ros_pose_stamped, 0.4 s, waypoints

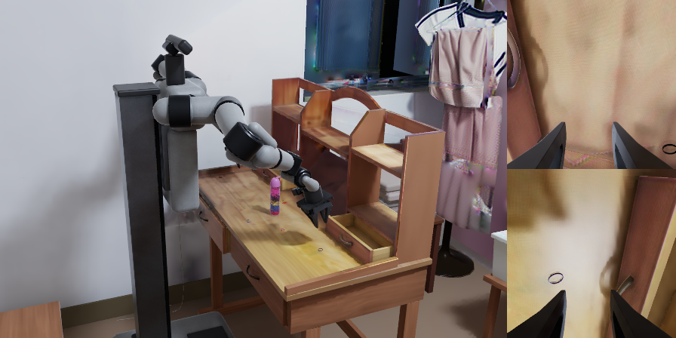R 367 -282 83, 29 0 -96, 95 8 29, 32. L 349 351 77, 26 4 -97, -97 3 -26, 33. Camera -432 -1626 831, 36 87 -34, 92 -39 0
right_pose: {position: {x: 0.3668, y: -0.2825, z: 0.0826}, orientation: {x: 0.671, y: 0.727, z: 0.101, w: 0.106}}
right_gripper: {position: 0.0324}
left_pose: {position: {x: 0.3487, y: 0.3506, z: 0.0768}, orientation: {x: -0.694, y: 0.708, z: -0.077, w: 0.106}}
left_gripper: {position: 0.0332}

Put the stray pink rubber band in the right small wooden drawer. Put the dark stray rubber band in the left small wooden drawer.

right_pose: {position: {x: 0.3157, y: -0.1744, z: 0.0536}, orientation: {x: 0.602, y: 0.798, z: 0.023, w: 0.018}}
right_gripper: {position: 0.0342}
left_pose: {position: {x: 0.2815, y: 0.4149, z: 0.0475}, orientation: {x: -0.698, y: 0.713, z: 0.036, w: 0.056}}
left_gripper: {position: 0.0342}
